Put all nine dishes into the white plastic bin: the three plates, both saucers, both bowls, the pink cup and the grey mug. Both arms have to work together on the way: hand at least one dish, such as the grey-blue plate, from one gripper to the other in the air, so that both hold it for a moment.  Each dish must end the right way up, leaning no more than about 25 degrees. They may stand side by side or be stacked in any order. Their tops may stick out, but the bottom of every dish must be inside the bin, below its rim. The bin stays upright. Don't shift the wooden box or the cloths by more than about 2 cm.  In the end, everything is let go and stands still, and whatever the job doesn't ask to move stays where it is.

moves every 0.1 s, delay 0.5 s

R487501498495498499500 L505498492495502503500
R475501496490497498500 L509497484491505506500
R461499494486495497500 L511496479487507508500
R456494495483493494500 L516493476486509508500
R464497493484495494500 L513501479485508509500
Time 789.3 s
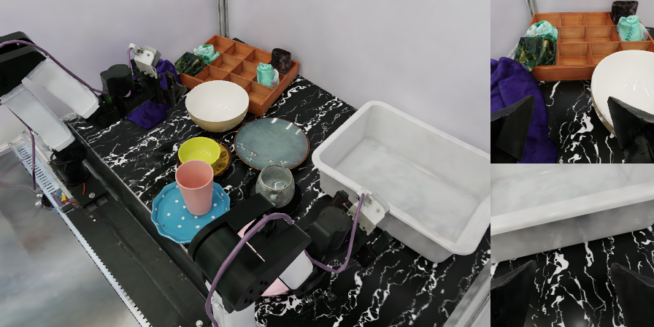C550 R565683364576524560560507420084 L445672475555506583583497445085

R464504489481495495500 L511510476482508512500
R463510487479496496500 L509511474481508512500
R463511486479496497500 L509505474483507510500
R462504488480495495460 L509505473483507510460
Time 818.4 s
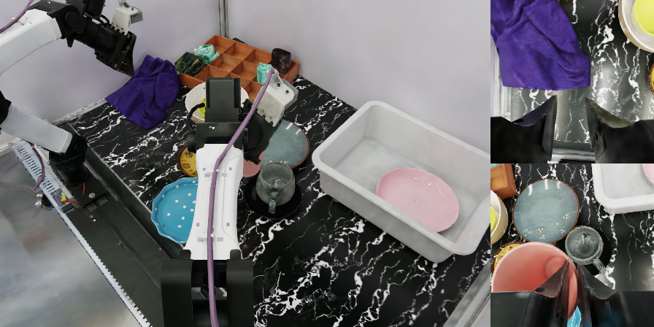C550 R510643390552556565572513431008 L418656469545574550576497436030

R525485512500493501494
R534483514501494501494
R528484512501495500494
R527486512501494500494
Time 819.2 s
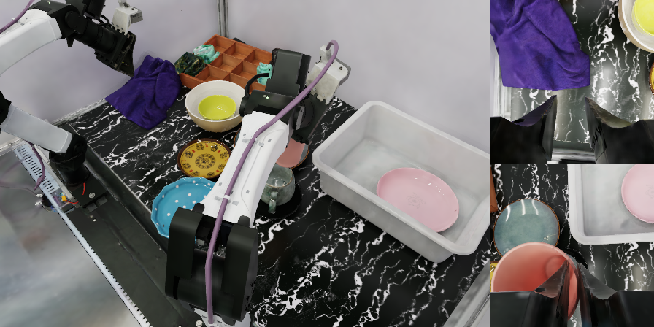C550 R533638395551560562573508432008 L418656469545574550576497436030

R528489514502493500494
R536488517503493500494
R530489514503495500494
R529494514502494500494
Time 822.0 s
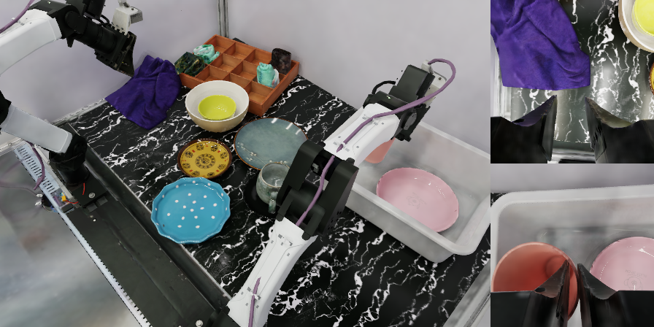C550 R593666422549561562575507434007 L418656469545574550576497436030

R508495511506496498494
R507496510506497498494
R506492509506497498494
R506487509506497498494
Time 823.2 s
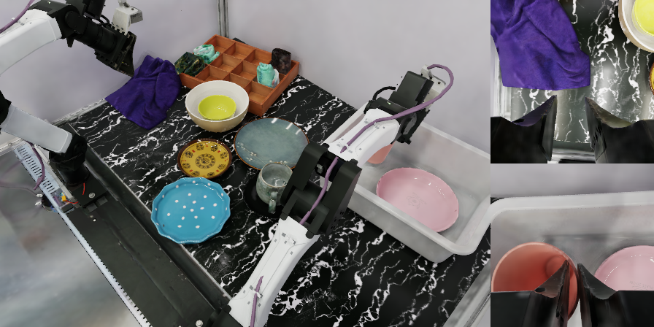C550 R595670425550560563575507434007 L418657469545574550576497436030

R504487506505497498494
R504488506505497498494
R504487506505497498494
R504487506505497498494
R504487506505497498494
R504488506505497498494
R504487506505497498494
R504488506505497498494
R504488506505497499494
R504488506505497498494
R504488506505497498494
R503490505504497499494
R503490505504497499494
R502490505504497499494
R502491505504497499494
R502492505504497499494
R502492504504497499494
R501498516503495500494
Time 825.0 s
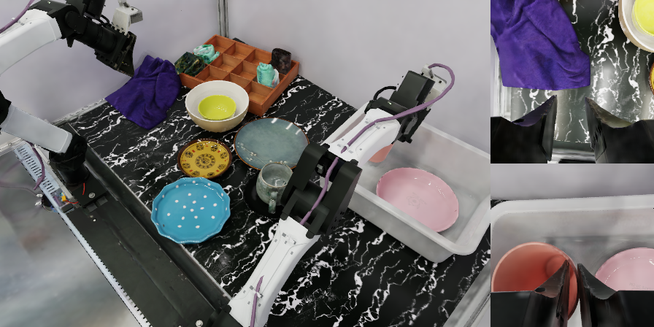C550 R596669426550559564575508434007 L418657469545574550576497436030

R500504526503494501494
R500505526503493502494
R496513522502494502494
R495515516502494502494
R493512512502495501494
R493508511502495501494
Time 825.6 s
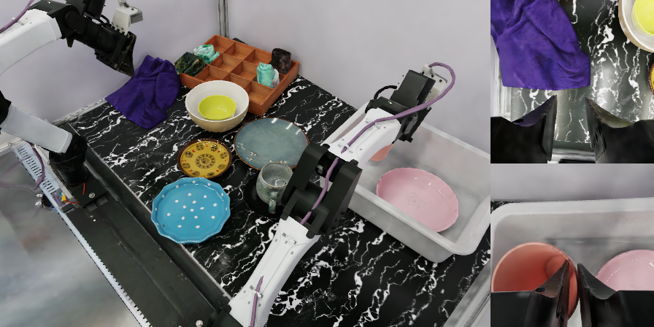C550 R597668427550557565576508435007 L418657469545574550576497436030

R493505510502495500494
R492507510502495501494
R492510509501496501494
R491512508500496502494
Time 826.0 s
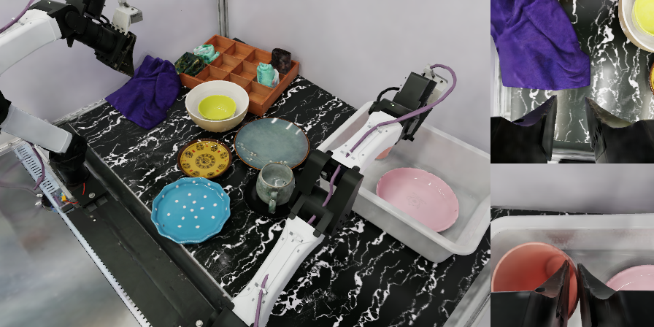C550 R599674431549557566576509436007 L418657469545574550576497436030

R491514508500496502494
R491515507500496502494
R491515507500496502494
R491515507500496502494
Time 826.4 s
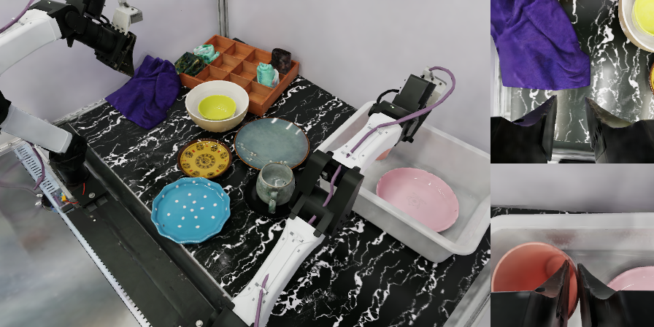C550 R599675432548557566577509436007 L418657469545574550576497436030

R489515505499496503494
R489515504498496503514
R488516504498496504514
R488516503498496504512
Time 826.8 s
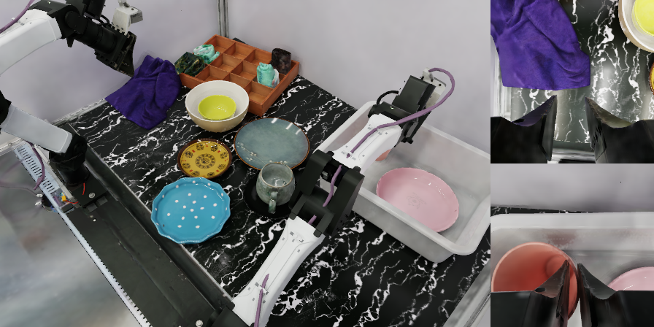C550 R600675432548557567577509437007 L418657469545574550576497436030

R488515503498496504500
R489515503498496504500
R489513504498496503500
R489512504498496503500
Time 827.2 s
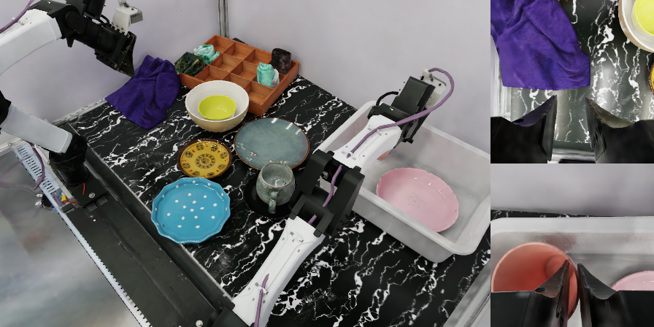C550 R600675433549555568577509437013 L418657469545574550576497436030

R489512504498496503500
R489512504498496503500
R489512504498496503500
R489512504498496503500
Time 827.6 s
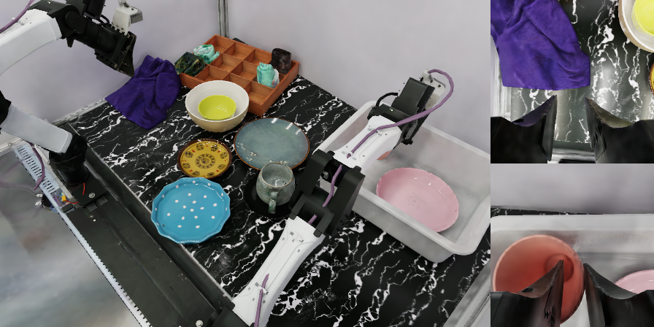C550 R600676433549556567577509437020 L418657469545574550576497436030

R490512504498496503500
R491511502498497503500
R494510500498498502500
R496507499
R497506499
R498505499
R498503499
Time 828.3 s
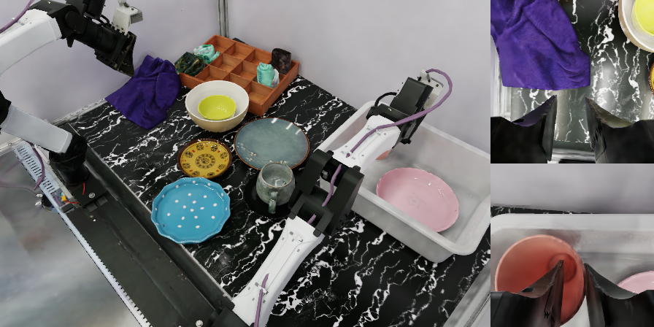C550 R598677434547556568578510438020 L418657469545574550576497436030

R498504499
R498504499
R498504499
R498503499
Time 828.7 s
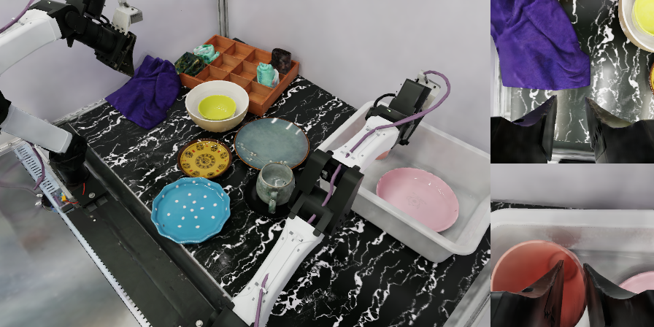C550 R598678434546557568579510439020 L418657469545574550576497436030

R498503499
R498503499
R498503499
R498502499
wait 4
R499488498500500501500
R498476496499500502500
R501481487495501504500
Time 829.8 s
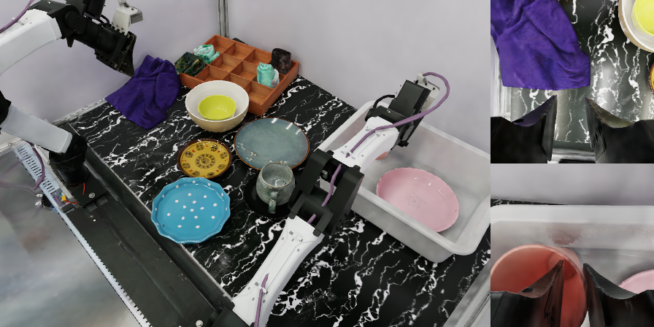C550 R597680434545558568579510439020 L418657469545574550576497436030

R505489480493501505500
R497481481495501499500
R488470485498500493500
R470456483497498491513
R460420489501496485513
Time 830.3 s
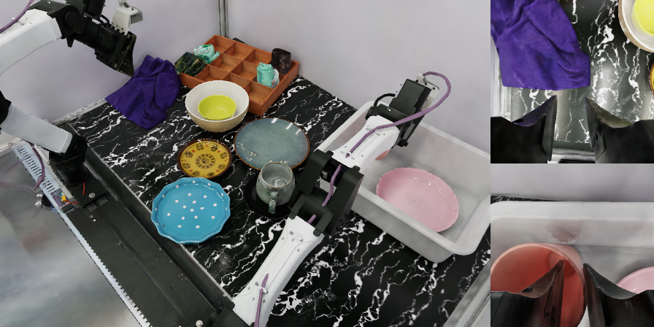C550 R597677433544559567579510439020 L418657469545574550576497436030

R472412500506497483510
R486428504508498485500
R488456498505500489500
R483484488499501493500
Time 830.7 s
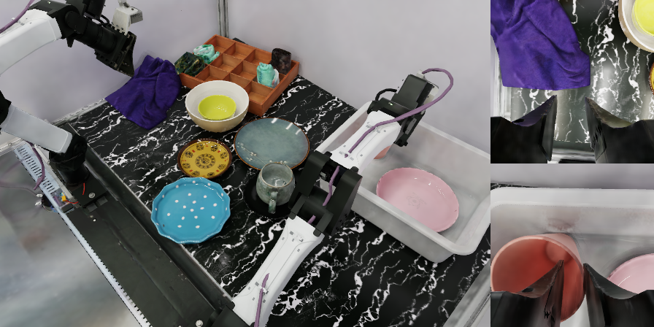C550 R593679428541567562579508440022 L418657469545574550576497436030

R472491482495501494500
R474476488499500493500
R470461493502499490500
R470458493504499489500
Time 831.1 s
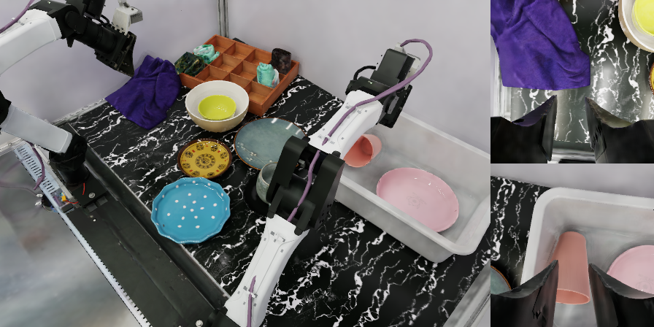C550 R581659429543560567584501446033 L418657469545574550576497436030

R467467487502499490500
R475473489501500491500
R475477491501500492500
R474479491501500492500
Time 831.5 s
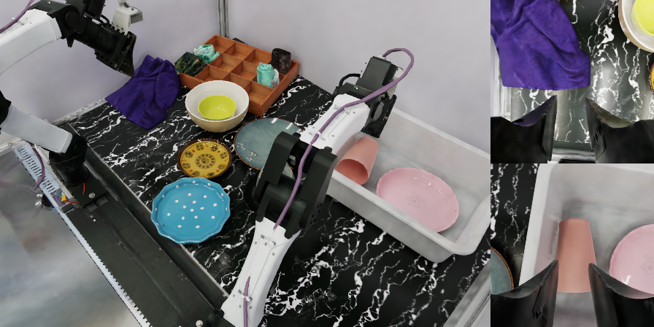C550 R571665424541567562585496448033 L418657469545574550576497436030

R468484486499500492500
R475481490501500493500
R475480489501501494500
R476483487500502495500
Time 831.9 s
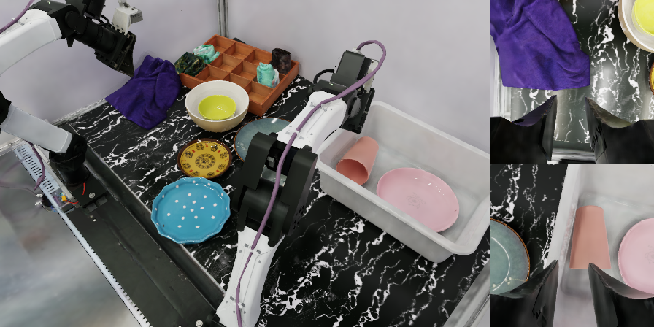C550 R559660421541565563587491452033 L418657469545574550576497436030

R471491481497502496500
R475491483497503496500
R470492483497502496500
R469492482498502496500
